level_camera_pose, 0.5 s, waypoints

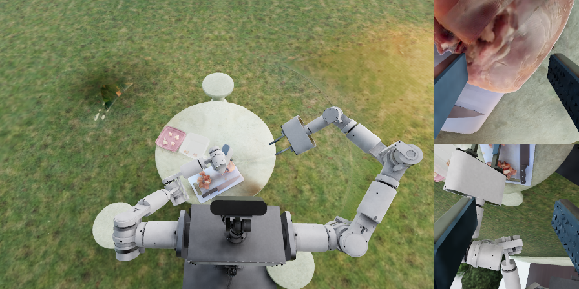R 269 1011 550, -68 72 -11, 40 24 -89, 51. L 51 1304 596, 27 95 18, 43 -29 86, 57. Camera 1355, -2 87 50, 100 2 0
R567753388432572489540524411051 L513826399527595518543471586057

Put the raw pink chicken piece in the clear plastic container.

R567753388432572489540524411050 L512827399527595518543472586000
